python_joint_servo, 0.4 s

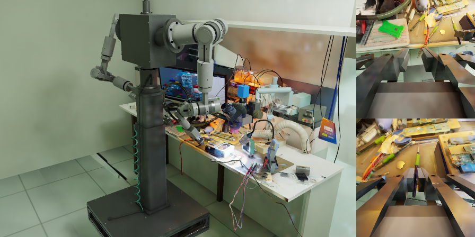R joints 104 -104 -137 -58 -39 49 81, 394 -66 34, 65 16 -74, 16 -98 -7, 7. L joints 107 108 -33 -81 57 69 -79, 289 143 129, 57 -5 -82, -9 -100 0, 27. Torso joints 176. Base. Camera -858 -1523 907, 55 76 -34, 81 -59 0
right.servo_j([1.821, -1.807, -2.391, -1.008, -0.676, 0.862, 1.411])
right.gripper.move(0.007)
left.servo_j([1.872, 1.892, -0.570, -1.415, 0.997, 1.212, -1.386])
left.gripper.move(0.027)
torso.move(0.176)
base.move(0.000, 0.000, 0.000)

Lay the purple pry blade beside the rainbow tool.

right.servo_j([1.851, -1.803, -2.443, -0.991, -0.650, 0.877, 1.450])
right.gripper.move(0.001)
left.gripper.move(0.029)
